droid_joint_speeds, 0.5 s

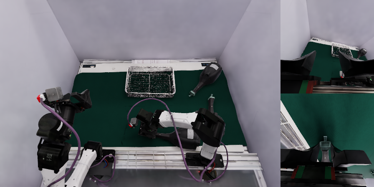R joints 64 103 62 -36 -6 -17, 137 -3 18, 0 26 -97, 99 -13 -3, 40. L joints -6 27 70 -42 -12 -13, 165 314 423, 100 9 3, 8 -97 24, 86. Camera -172 13 964, 54 6 -84, 5 -100 -4

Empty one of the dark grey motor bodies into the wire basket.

[0.26, 0.22, 0.30, -0.08, -0.01, -0.01, 1.00, 0.00, 0.00, 0.00, 0.00, 0.00, 0.00, 0.00]
